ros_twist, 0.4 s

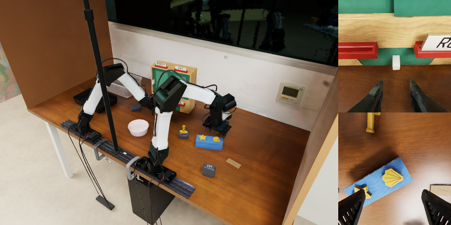R 327 -403 105, 25 -3 -97, -12 -99 0, 81. L 440 -2 51, 83 11 -55, 13 -99 -1, 37. Camera -598 -742 901, 67 47 -57, 57 -82 -1

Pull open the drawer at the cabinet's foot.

right_twist: {linear: {x: 0.000, y: 0.000, z: 0.000}, angular: {x: 0.00, y: 0.00, z: 0.00}}
right_gripper: {position: 0.081}
left_twist: {linear: {x: 0.053, y: 0.007, z: -0.004}, angular: {x: 0.00, y: 0.00, z: 0.02}}
left_gripper: {position: 0.036}
